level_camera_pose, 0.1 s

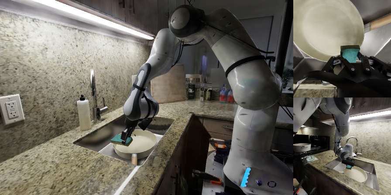R -127 448 770, -29 95 11, -34 1 -94, 62. Camera 384, 0 23 97, 100 1 0
R468612442471595511466501406062

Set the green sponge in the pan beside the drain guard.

R482616448472595513457500410022
